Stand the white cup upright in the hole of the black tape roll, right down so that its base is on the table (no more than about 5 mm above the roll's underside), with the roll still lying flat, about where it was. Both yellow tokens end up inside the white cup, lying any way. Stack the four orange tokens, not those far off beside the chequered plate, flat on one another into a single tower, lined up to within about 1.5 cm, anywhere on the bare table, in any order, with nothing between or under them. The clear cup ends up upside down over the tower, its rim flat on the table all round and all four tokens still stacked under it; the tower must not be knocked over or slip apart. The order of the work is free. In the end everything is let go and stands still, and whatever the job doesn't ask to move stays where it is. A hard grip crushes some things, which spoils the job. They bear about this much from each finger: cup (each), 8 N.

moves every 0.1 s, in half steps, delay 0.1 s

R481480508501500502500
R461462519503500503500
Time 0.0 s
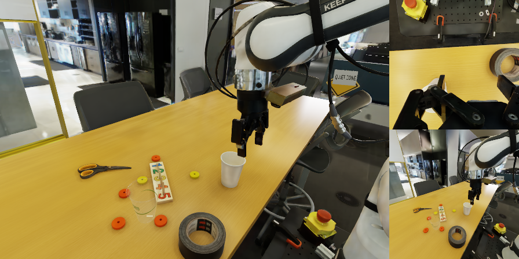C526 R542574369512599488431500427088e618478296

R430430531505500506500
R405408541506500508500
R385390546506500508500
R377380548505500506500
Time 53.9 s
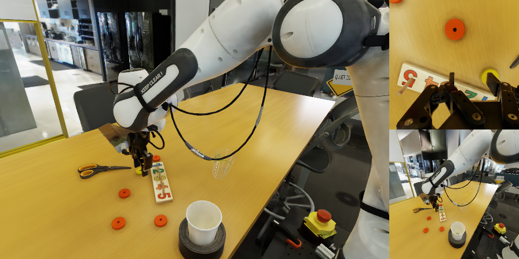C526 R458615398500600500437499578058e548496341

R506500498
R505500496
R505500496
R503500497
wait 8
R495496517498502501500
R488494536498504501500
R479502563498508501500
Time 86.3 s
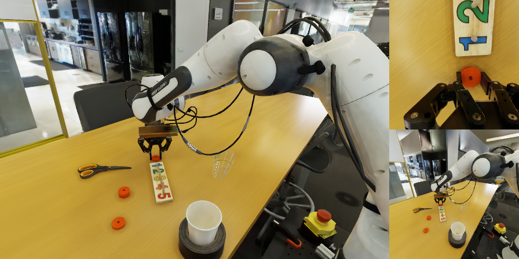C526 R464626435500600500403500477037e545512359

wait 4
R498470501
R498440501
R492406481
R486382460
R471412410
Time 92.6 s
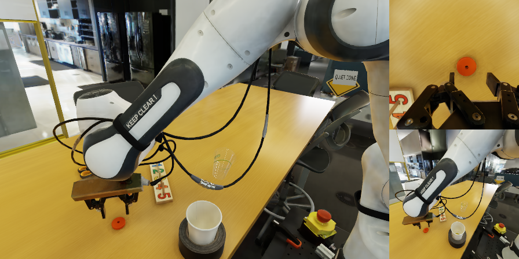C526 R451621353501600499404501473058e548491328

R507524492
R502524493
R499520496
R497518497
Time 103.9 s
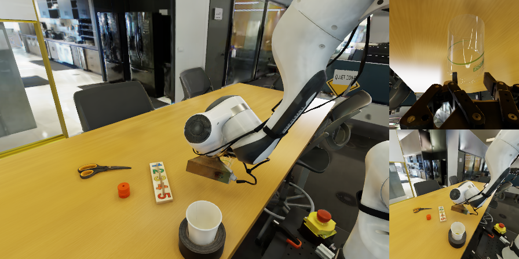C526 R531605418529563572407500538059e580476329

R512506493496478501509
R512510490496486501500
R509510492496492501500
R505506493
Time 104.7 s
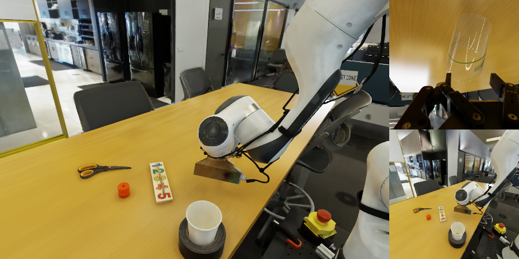C526 R532605418522564573404500529069e584475328

hold
hold
hold
hold
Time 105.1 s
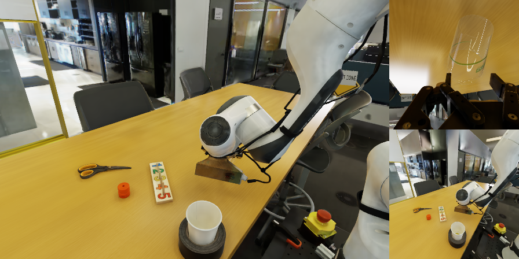C526 R533606417522565573404500529069e583475328

hold
R497510503502502499500
R495524504502506499500
R497538505
R497548505
R495548507
R492546509
R489542512
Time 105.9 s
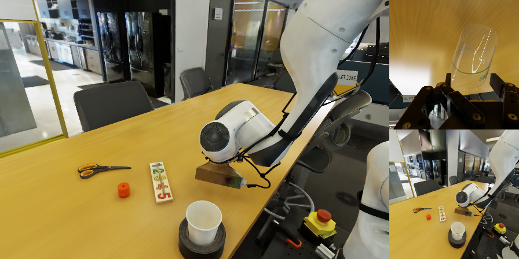C526 R534610416523565572405500530069e580476329

R487542513
R486540514
R486536511
R488530510
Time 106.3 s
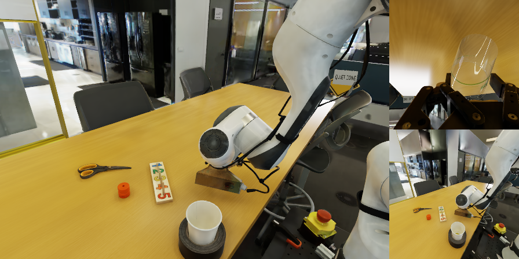C526 R534614416523565572405500530069e577477331

R488526510
R488524507
R488524507
R489526506
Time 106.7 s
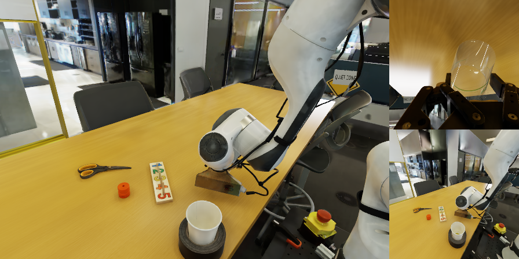C526 R534616416523565572405501530069e575478331

R489526506
R490530503
R490532503
R490534503
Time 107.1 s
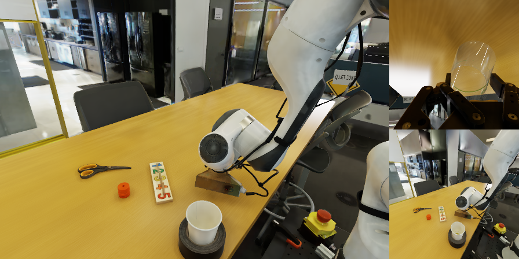C526 R534616416523565573405500530069e574478332

R490534503
R490536503
R491536502
R490538503
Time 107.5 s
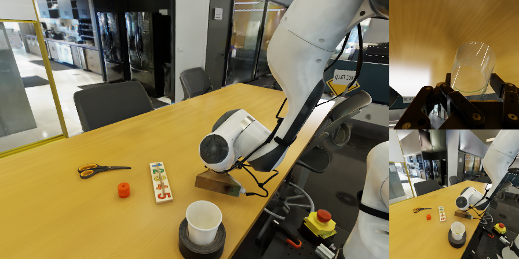C526 R534616416523565573405500530069e574478332

R491538502
R491538502
R491540502
R491540502
R491540502
R491540502
R491542502
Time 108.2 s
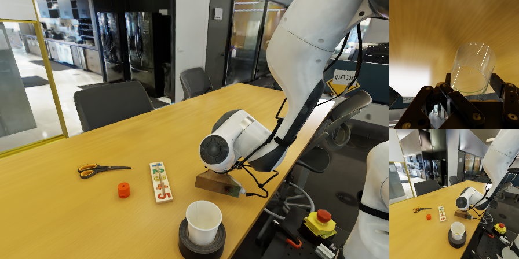C526 R534617416523564573405499530069e575478331

R491542502
R491542502
R491542502
R491542502
R491542502
R500500500500500500500
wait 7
R499472498
R497442500499500498500
R476410489484500503500
R457386478471504505500
R430394467456504512500
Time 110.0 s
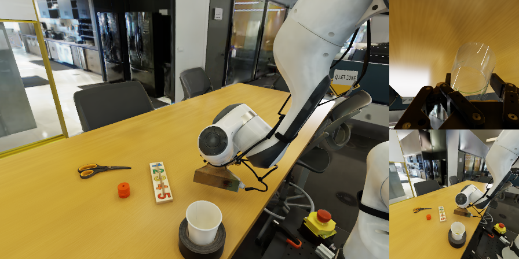C526 R531608416523568569405500531069e581476329

R406412460445502518500
R391438457439500520500
R384460457438500519500
R378474457438500519500
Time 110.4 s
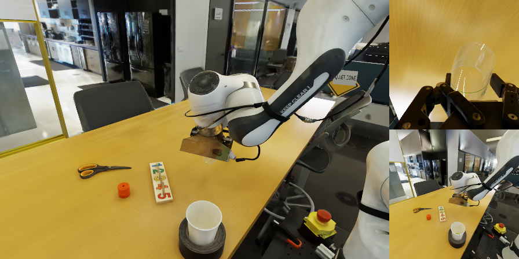C526 R520597410516586549406498533069e590474325

R375480459438500519500
R375484462437502517500
R376486464436502513500
R375488462436502513500
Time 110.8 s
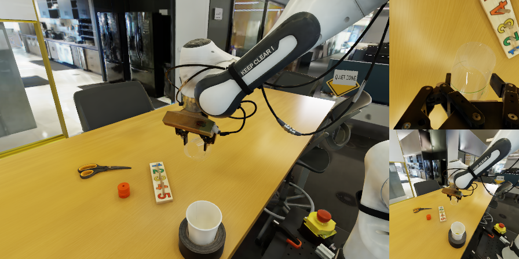C526 R503591403503598520406496535069e587475326

R369488459434500514500
R367488458434500514500
R364488458433500515500
R365488460433500518500
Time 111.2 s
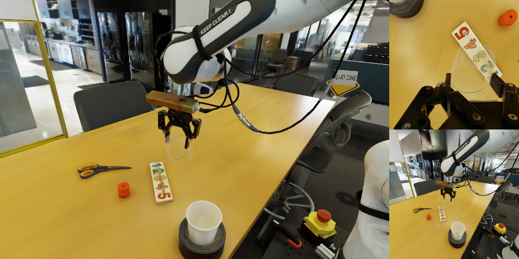C526 R487586396491599488407496538069e577477330

R362488459433498518500
R361488458432498521500
R358486455432498521500
R356502454432498524500
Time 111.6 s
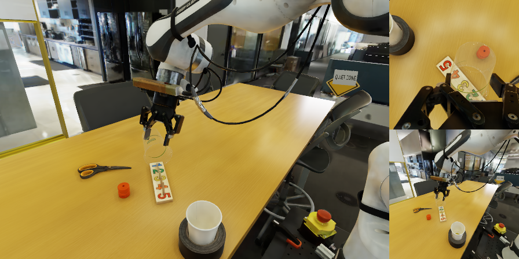C526 R471581390479589459409498541069e565483337

R354518453432498524500
R379564461447496517500
R405602471460494511500
R437608479477494506500
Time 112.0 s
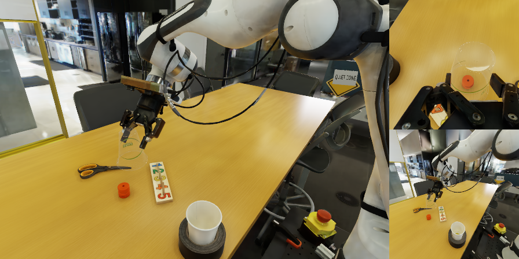C526 R454583385469572437410498543069e554493346

R457594481484494503500
R467556485490496500500
R470526491493498503500
R471508493493500503500
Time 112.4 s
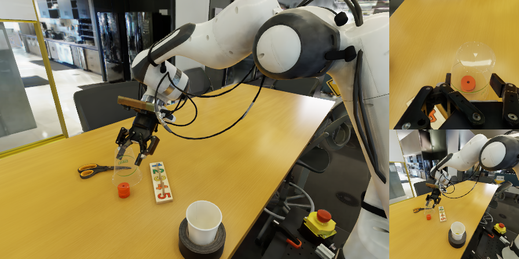C526 R451597383471568433409500540069e548501350

R474504493493500503500
R477508490494500502500
R477510488493500501500
R482512487493500501500
